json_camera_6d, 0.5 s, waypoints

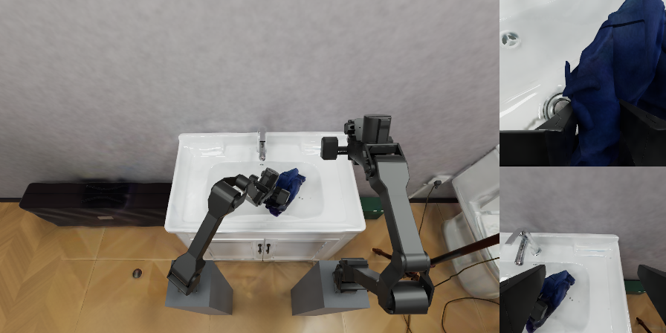R 291 -73 784, 1 -32 95, 100 -2 -2, 86. L 99 94 1180, 33 -7 94, 87 42 -27, 32. Camera 1015, -3 -52 -86
{"right": {"position": [0.291, -0.073, 0.784], "rotation": [-0.027, -0.946, -0.323, 1.000, -0.022, -0.017], "gripper": 0.086}, "left": {"position": [0.099, 0.094, 1.180], "rotation": [0.377, -0.905, -0.199, 0.866, 0.420, -0.271], "gripper": 0.032}}

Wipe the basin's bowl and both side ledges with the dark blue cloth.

{"right": {"position": [0.291, -0.073, 0.784], "rotation": [-0.027, -0.946, -0.324, 1.000, -0.023, -0.017], "gripper": 0.086}, "left": {"position": [0.026, 0.131, 1.218], "rotation": [0.376, -0.910, -0.177, 0.868, 0.412, -0.277], "gripper": 0.000}}
